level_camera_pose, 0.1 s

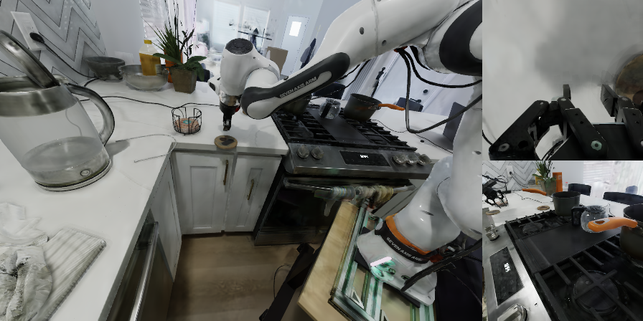R -21 336 662, -6 89 46, 9 46 -88, 39. Camera 382, 9 62 78, 99 -15 0
R495584415494589546509546412039

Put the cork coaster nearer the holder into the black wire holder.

R499579406494576564506565424038
